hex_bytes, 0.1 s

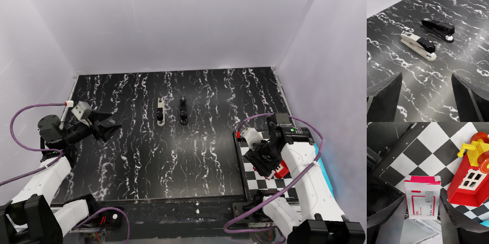R 271 721 269, -15 98 14, 68 0 73, 40. L -275 630 425, 73 8 67, 68 -2 -73, 64. Camera 835, -2 84 55, 100 2 0

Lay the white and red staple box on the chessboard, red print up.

7DF80D7FE800800800A1B8008008008008008004D7
